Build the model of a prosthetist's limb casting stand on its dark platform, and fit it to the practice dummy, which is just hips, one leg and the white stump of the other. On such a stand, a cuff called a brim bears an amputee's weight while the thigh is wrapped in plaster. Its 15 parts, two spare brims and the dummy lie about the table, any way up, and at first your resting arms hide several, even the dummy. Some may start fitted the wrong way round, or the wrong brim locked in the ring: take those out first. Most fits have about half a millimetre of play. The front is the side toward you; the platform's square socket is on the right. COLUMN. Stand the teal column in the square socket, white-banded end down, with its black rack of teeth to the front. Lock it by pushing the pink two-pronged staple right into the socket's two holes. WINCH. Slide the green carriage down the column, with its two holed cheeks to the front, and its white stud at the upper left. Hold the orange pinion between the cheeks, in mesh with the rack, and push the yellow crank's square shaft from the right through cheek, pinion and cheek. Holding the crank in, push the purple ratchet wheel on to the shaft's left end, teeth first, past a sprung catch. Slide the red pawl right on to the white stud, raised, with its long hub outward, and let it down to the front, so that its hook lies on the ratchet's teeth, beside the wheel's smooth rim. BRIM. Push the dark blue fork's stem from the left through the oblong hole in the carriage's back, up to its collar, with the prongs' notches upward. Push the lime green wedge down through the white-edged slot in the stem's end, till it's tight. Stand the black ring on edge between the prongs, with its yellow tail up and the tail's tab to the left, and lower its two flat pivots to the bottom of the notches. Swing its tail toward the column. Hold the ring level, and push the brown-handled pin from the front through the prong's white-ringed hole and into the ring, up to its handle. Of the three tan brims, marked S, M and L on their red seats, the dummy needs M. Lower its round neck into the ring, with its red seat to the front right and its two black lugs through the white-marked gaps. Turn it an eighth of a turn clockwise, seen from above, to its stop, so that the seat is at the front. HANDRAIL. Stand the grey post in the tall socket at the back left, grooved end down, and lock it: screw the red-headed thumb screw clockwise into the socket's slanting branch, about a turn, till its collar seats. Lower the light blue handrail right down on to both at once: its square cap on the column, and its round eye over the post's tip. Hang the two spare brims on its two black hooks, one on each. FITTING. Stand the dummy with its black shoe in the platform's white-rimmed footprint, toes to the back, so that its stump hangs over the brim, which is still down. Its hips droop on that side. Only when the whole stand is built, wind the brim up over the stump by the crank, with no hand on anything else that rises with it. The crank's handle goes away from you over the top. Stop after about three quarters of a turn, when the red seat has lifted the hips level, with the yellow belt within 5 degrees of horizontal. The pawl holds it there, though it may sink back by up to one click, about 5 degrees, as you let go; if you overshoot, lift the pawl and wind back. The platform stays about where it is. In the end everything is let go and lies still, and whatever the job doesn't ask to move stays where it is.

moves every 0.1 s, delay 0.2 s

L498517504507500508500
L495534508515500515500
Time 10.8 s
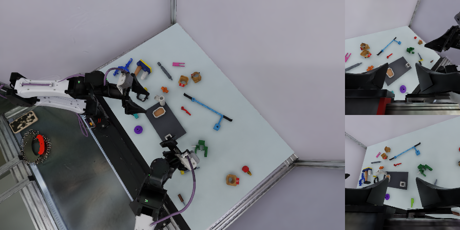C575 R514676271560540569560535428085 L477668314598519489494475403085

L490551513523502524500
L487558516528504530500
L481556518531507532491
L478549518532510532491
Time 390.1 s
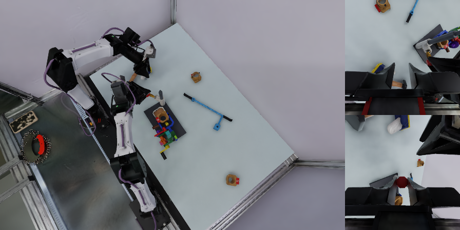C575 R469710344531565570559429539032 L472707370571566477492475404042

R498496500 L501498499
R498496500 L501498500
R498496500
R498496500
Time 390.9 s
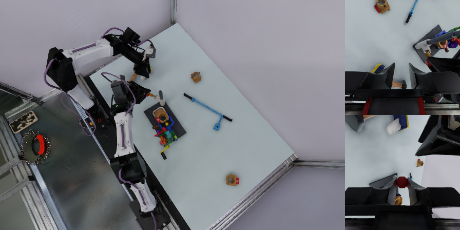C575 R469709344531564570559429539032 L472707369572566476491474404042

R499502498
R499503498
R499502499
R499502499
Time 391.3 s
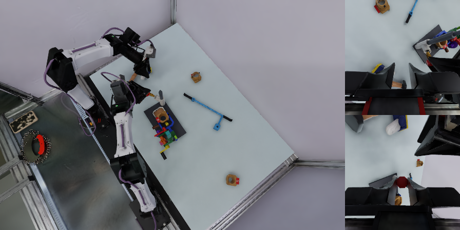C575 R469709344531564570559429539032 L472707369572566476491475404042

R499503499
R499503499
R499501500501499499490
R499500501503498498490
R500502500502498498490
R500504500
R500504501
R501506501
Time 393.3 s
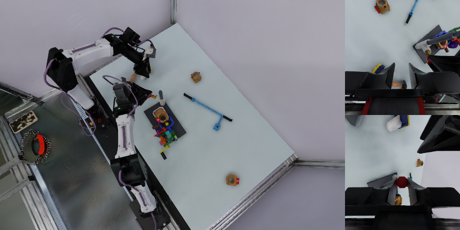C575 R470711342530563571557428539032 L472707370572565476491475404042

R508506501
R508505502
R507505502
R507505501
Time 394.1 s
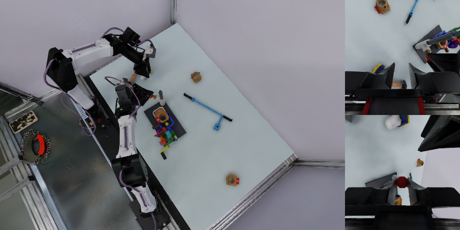C575 R472712342530563572557428539032 L472707370572565476491475404042

R508507499
R506506499
R505505500
R505505500
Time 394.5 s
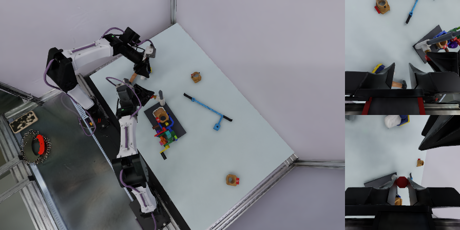C575 R473713342530563572557428539032 L472707370572565476491475404042

R505505500
R505505500
R505505500
R505505500
R505505500
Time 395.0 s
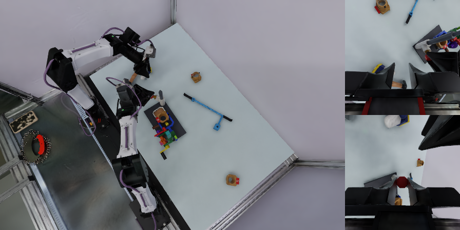C575 R473713342530562572557428539032 L472707370572565476491475404042

R505505500
R504505500
R500500500500500500490
hold
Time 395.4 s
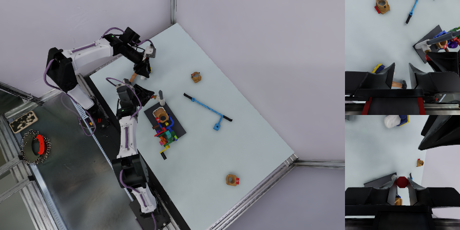C575 R473713342530562573557428538032 L472707370572565476491475404042

hold
hold
R501501500498502499490
R502501501496503498490
R503502500496503498490
R500500500500500500490
R500500500500500500490
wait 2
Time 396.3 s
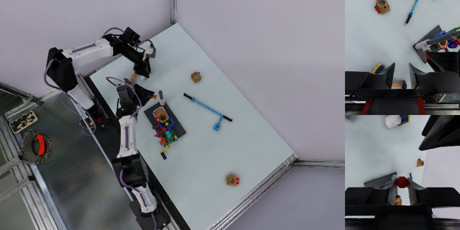C575 R473713342529563572557428539032 L472707370572565476491475404042

hold
R500500500500500500520
R500500500500500500520
R500500500500500500518
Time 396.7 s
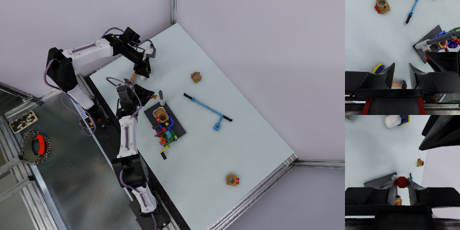C575 R473713342529563572557428539032 L472707370572565476491475404042

R496500500
R493500500
R493500500
R494500500
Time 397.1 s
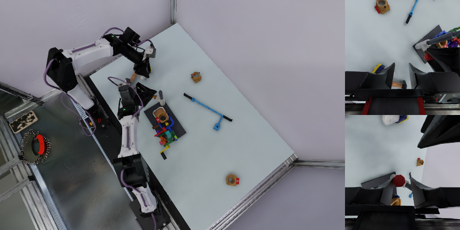C575 R475713342530563572557428539050 L472706370572565476491475404042

R495500500
R496500500
R492493490499500500500 L495493491490495501500
R488487480 L489486482481490503500
R485478468498500501500 L485477473471483504500
R484469458497500503500 L481471467463478505500
R500457453498504509500 L482474464460474506500
R516452449498508514500 L483480462457473507500
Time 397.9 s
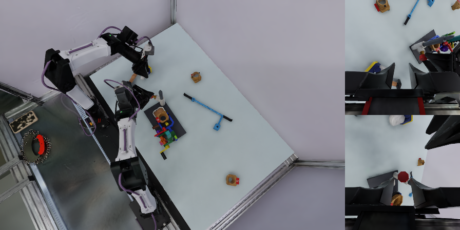C575 R471711337528564571556429542050 L470702367573563475500464407042

R535458447497512520500 L484493462456472509500
R548466447495516524500 L486500465455471510500
R560479448494519526500 L490506470456470510506
R561491448492521527500 L494507474458469509506
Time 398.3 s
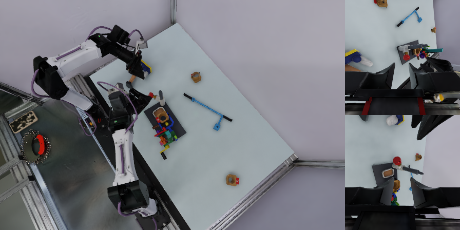C575 R473692325524565572566434537050 L466694358578558475523437426042

R560502449493522528500 L497509479460469508500
R558508451494523529500 L499511482461469508500
R560515456496524528500 L501513486462468508500
R561518461497525528500 L502517489463467508500
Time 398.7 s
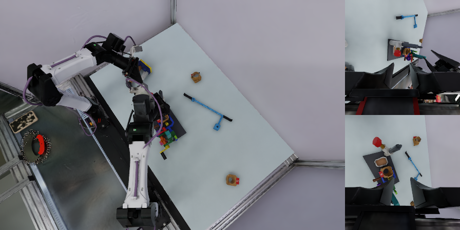C575 R495684312524570567585452520050 L463694350580556477546419463048

R562524468500525526500 L504520492464467508500
R562529472501525525500 L505523495466467509500
R562536478503524523500 L509525496470472508500
R563539485505523521500 L510527496474477507500
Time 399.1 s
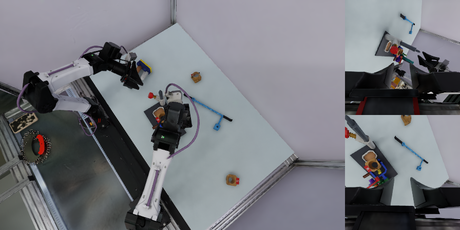C575 R518686301526575560596472495050 L462697346583554482555417506048

R564548492506522518500 L515529495483485506500
R564556495506520517500 L518530493490492505500
R561560497506518514500 L517529493494497505500
R560560498507517512500 L514532494496498506500
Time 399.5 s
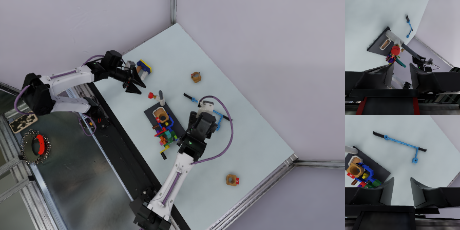C575 R540695293529577557594487469050 L465702343583554484556424534048

R551557502506514509500 L507528498497497506500
R542556504505511507500 L502523499498497505500
R527549510503506506500 L499519501499497505500
R517544513502503505500 L498519500499498505500
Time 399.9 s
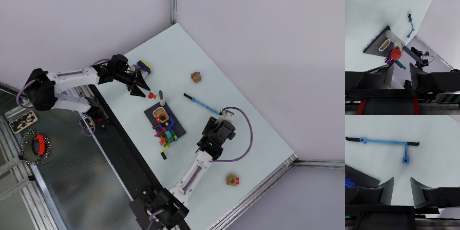C575 R558711290532578554588497452050 L470705340582554482557426536048

R509536513502501505500 L497520500498498505500
R507529513502500504500 L497520499498498505500
R505518511502500503500 L497518499498498505500
R504511509502500503500 L499511499499499504500
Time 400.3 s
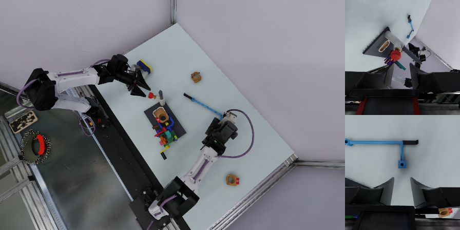C575 R562722292531580552586499449050 L470706341582554483557426537048

R503506508502500502500 L500503501
R503504507503500502500 L501500501
R502505506502500503500
R502506505502500503500
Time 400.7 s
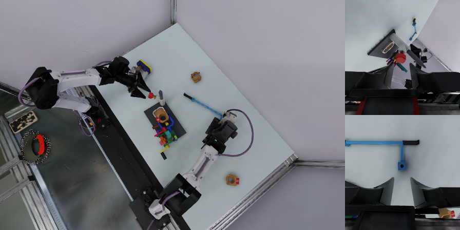C575 R563725293531580552586500449050 L469710340580558483559429539048

R501506505501500503500 L500498500
R500505502 L500498500
R501503500
L501498500
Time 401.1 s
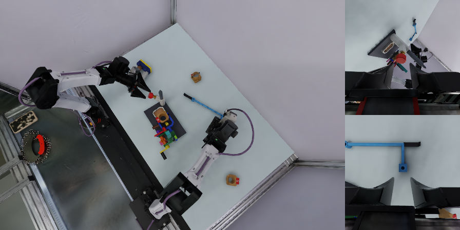C575 R563726295529579553586502450050 L469710340580558483559429539048

R501499499 L501498500
R501500498 L501498500
R501500498 L500498500
R501500498 L500498500
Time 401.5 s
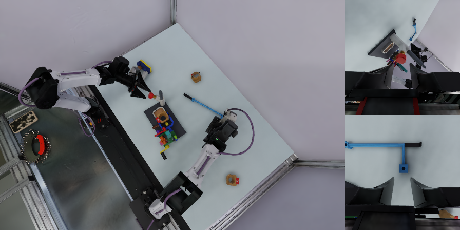C575 R563726295529579554586503450050 L469710340580558483559429539048

R501501498
R500501498
R499501498
R499502498
R499502498
R499501498
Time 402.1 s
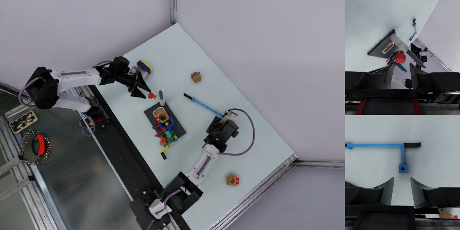C575 R564726295529579554586503449050 L469710340580558483559430539048

R499501498
R499501499
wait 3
L503502501498501496500
L505506502496501493500
L508509499495503492500
L509513496494503492500
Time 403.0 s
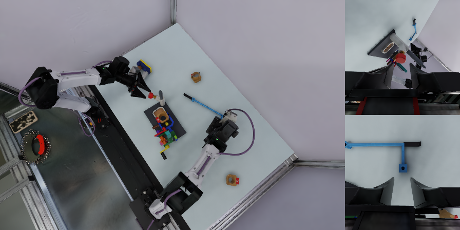C575 R563726295529579554586503449050 L470710341580557483559429539048

L509512495495502494500
L510509494496501495500
L510507494497501496500
L508507494498500498500
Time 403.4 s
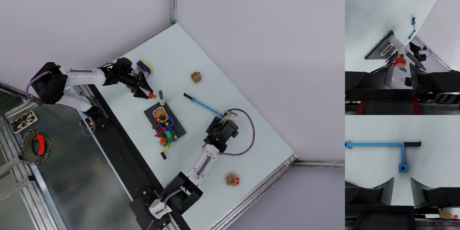C575 R563726295529579554586503449050 L473713341583552479556427540048

L503507495
L500507496
L498507497
L498508497
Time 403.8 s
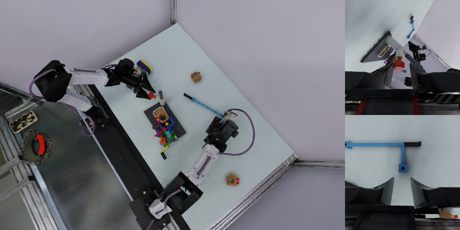C575 R563726295529579554586503449050 L476713340584550478554426539048

L497508497
L497508497
L497508498
L498506499
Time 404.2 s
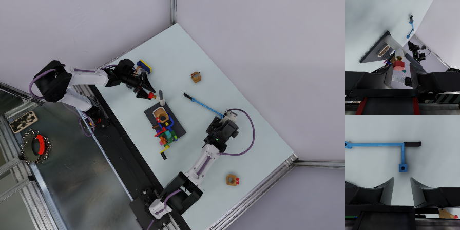C575 R563726295529579554586503449050 L476713340584549478554426540048

L500503500
hold
hold
L500500500500500500460
